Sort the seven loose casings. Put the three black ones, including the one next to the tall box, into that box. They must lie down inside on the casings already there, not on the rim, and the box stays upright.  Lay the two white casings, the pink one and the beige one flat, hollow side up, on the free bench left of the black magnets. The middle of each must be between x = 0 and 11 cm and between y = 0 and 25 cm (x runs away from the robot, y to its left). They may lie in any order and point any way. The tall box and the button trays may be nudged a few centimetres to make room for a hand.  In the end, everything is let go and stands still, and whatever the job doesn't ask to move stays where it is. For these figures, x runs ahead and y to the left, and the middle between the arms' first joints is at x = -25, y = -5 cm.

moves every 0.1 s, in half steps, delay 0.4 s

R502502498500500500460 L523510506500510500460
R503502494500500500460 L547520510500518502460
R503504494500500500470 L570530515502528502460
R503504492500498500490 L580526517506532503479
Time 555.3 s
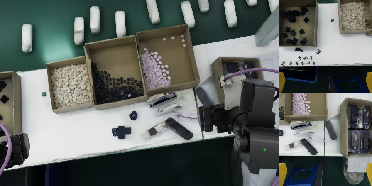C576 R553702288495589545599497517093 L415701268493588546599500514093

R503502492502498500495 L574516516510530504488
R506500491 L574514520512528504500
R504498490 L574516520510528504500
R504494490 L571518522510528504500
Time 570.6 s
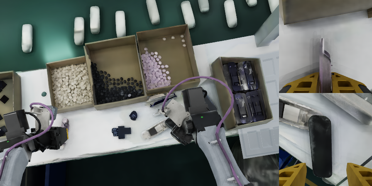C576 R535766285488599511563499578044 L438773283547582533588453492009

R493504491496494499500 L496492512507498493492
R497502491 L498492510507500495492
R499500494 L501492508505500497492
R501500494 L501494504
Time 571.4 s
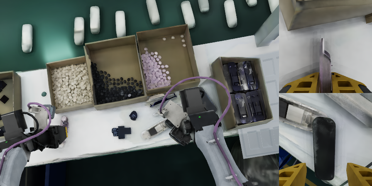C576 R534766285488599510560499580044 L438772284549579536587451492009

R498512500
R496524499
R494530501
R493528507
R492522515
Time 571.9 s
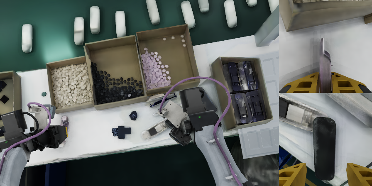C576 R534766284488599510560499580044 L438772284549579536586450491009

R493518517506504503500
R494520515506504501500
R494520513
R494518513
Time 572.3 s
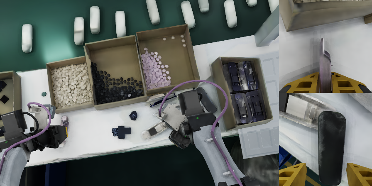C576 R534770282489599506560502580044 L438772284549579536586450491009

R495512515
R495506515504504501500
R496504514504504501500
R498502512
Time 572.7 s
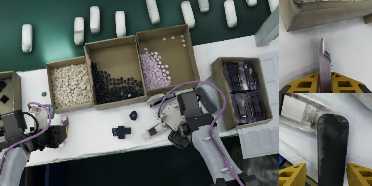C576 R533773282489599507559501581044 L438772284549579536586450491009

R498502512504506501500
R498502512502506500500
R498502510
R499500506
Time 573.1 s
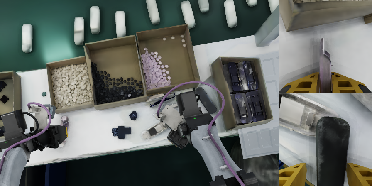C576 R533775283489599507559501581044 L438772284549579536586450491009

R499498506
R499498506
R499498506
R499498506
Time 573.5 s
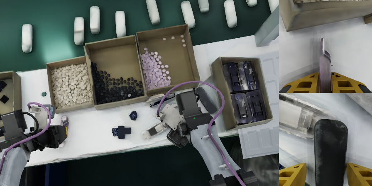C576 R533775283489599508560501580044 L438772284549579536586450491009

R499498506
R499498506
R499498506
R499498506
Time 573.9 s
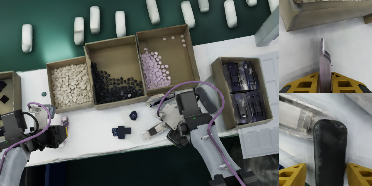C576 R533775283489599508561501580044 L438772284549579536586450491009

R499498506
hold
hold
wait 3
R502498500502500500475
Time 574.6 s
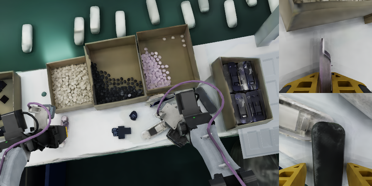C576 R533775284489599508561500579044 L438772284549579536586450491009

R502498500502500500475
R500498500502498500487
R500498498500498500489
R500498498500500500489
R500498498500500502489
hold
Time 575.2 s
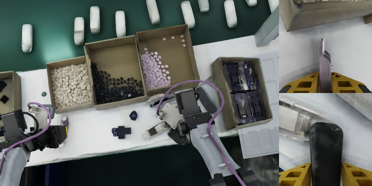C576 R533775284489599508561500579031 L438772284549579536586450491009

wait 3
R500476498500504500490 L489480492502502502522
R498452498500508500490 L480460487501504504522
R502424502502524500490 L482440483504514511517
R504404501500538500490 L491432478505524517500
R515404496496550499490 L520444475503532521500
R524412490492556499490 L543458472498536524500
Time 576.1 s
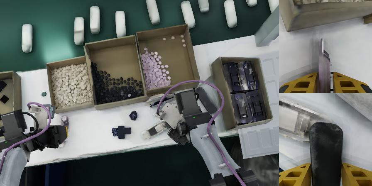C576 R533775284489599508561500579031 L438772285549579537586450491013

R536428488488556498490 L568476480496538526500
R544438491488556496490 L583484489498538526500
R542454491488546496490 L564492494499528522500
R545460495490544496490 L561498500499524522500
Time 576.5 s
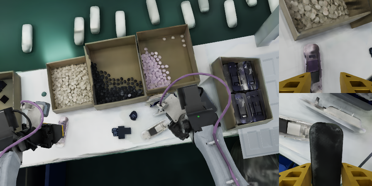C576 R532760288488598516572498570031 L436760285546580539589458481030

R547462499492542497490 L562498506500520522500
R550464504492542497490 L567498511501520520500
R555466511494542497490 L571502513501518520500
R559474511492542497490 L570506517500516522500
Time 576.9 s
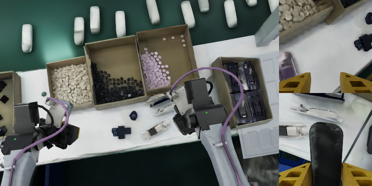C576 R536751290491598516586499552031 L449756284544585531588468464030

R559482511490540496490 L567514515499514522500
R561486514488540498490 L568520517497516522500
R562486516488540498490 L568522517496516524500
R561486514490540498490 L564520518499516522500
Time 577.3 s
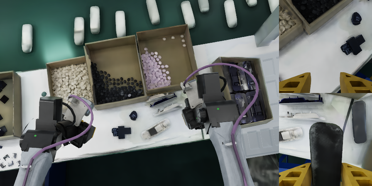C576 R542746292493598518593500537031 L459754286540587529585476452030

R561486514490540496490 L567520515498516524500
R561486514490540498490 L567522513498516526500
R558488515490538498490 L563524514498516526500
R562488516490540498490 L567524513498516526500
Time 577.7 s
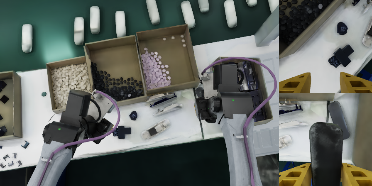C576 R550742296496598519598501519031 L472752289536589527580485442030

R563488514490542498490 L565526512498518528500
R561488514490540498490 L563526512498516526500
R563490514490542498490 L565528512498518528500
R567492515488542500490 L565530510497520530500
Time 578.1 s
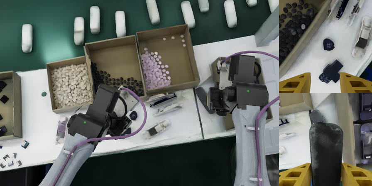C576 R560738301499598519600501499031 L488751292532591526573494432030

R563494514488540500490 L559530509497520530500
R561502512488542500490 L562534508499522530500
R554510507488544500490 L560538506499524532500
R546512503488540500490 L554542507499522532500
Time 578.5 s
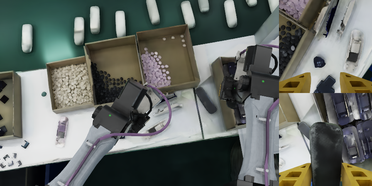C576 R569735306502598519598501482031 L501750296527593525566501425030

R540522500490542500490 L548550504497524532500
R535526499490540498490 L538556500497522532500
R531528499490538498490 L531558499497522532500
R528526500492532499490 L519556497497518530500
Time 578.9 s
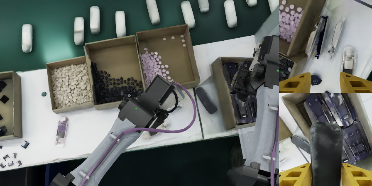C576 R578733311505598518593502464031 L514749299522594526557509419030

R524530500494528499490 L509560493498516528500
R522530500496524497490 L499562494498516526500
R518534499494522497490 L497562493496514524500
R516540499494520497490 L499560496497514522500
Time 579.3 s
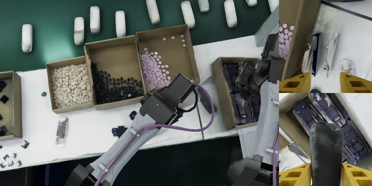C576 R581736311506599515587502450031 L523752301518595526548514414030

R516542499494518497490 L501558496499512522500
R516544499494518497490 L501556494499512520500
R516542501494516497490 L501556494499512520500
R516540501494516497490 L501554496499512520500
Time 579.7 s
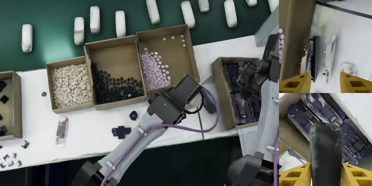C576 R582737311507599514582502443031 L525754301514596526543517412030

R516534501494512497490 L498550498497510518500
R514532498494510497490 L497546495497508516500
R515528496494508497490 L493542493498506514500
R513526496492508497490 L493542493496506514500
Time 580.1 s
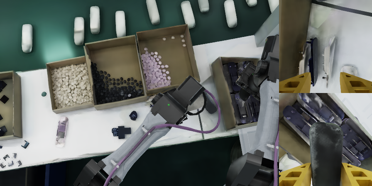C576 R582740311507599513579502439031 L526757301512596526539520410030

R513524494492508497490 L491542491495506515500
R513524496492508497490 L491542491495506515500
R511522496494506497490 L493538491496504514500
R509514495496504497490 L495528493496502510500
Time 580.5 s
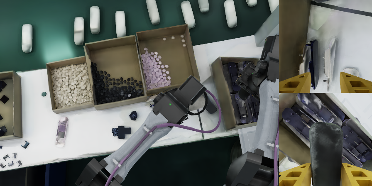C576 R582741312508599513578502437031 L527758302511596526537521409030

R505506497 L496514497
L498502500
hold
hold
